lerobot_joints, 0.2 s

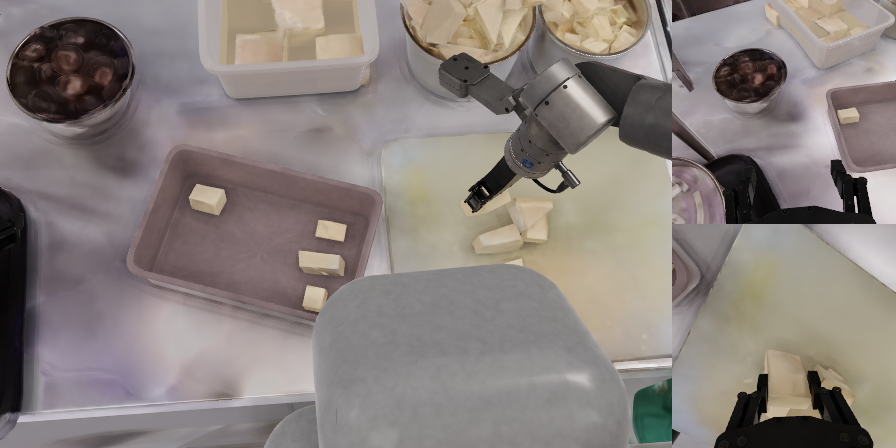R joints 104 45 -115 -104 137 56 -37, 410 -135 111, 12 12 -99, 58 -81 -3, 37. L joints 24 43 -57 -118 -15 58 -71, 360 439 233, 76 -31 -57, -37 -93 1, 72. Camera -32 81 1051, 40 -2 -92, -6 -100 0
{"right_j1.pos": 103.7, "right_j2.pos": 44.7, "right_j3.pos": -115.3, "right_j4.pos": -103.9, "right_j5.pos": 136.8, "right_j6.pos": 56.1, "right_j7.pos": -37.2, "right_grip.pos": 51, "left_j1.pos": 23.7, "left_j2.pos": 42.8, "left_j3.pos": -57.1, "left_j4.pos": -117.8, "left_j5.pos": -15.0, "left_j6.pos": 58.3, "left_j7.pos": -70.6, "left_grip.pos": 100}

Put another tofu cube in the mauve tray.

{"right_j1.pos": 103.1, "right_j2.pos": 44.6, "right_j3.pos": -114.4, "right_j4.pos": -105.4, "right_j5.pos": 134.1, "right_j6.pos": 54.7, "right_j7.pos": -36.2, "right_grip.pos": 49, "left_j1.pos": 23.7, "left_j2.pos": 42.8, "left_j3.pos": -57.1, "left_j4.pos": -117.8, "left_j5.pos": -15.0, "left_j6.pos": 58.3, "left_j7.pos": -70.6, "left_grip.pos": 100}
